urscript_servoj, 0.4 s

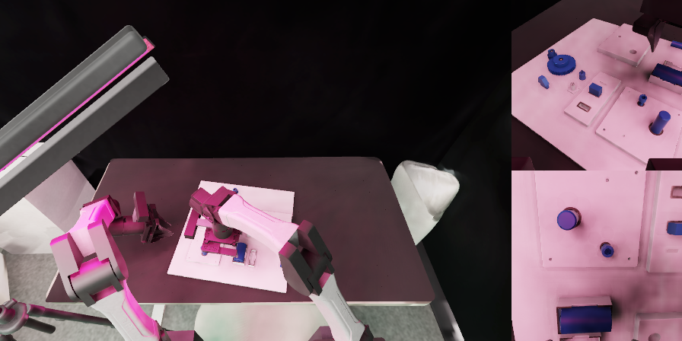R joints 50 128 116 -72 1 -30, 290 54 79, 7 5 -100, 98 -18 6, 74. L joints 28 111 76 -65 61 101, 347 286 76, 33 -82 -48, -93 -37 0, 28. Camera -89 2 882, 65 -1 -76, -3 -100 -1
servoj([0.8731, 2.2414, 2.0168, -1.2591, 0.0247, -0.5210]) # right
rq_move(1) # right
servoj([0.4828, 1.9427, 1.3241, -1.1300, 1.0657, 1.7682]) # left
rq_move(157) # left

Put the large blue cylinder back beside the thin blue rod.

servoj([0.8690, 2.2121, 1.9973, -1.2515, -0.0020, -0.5228]) # right
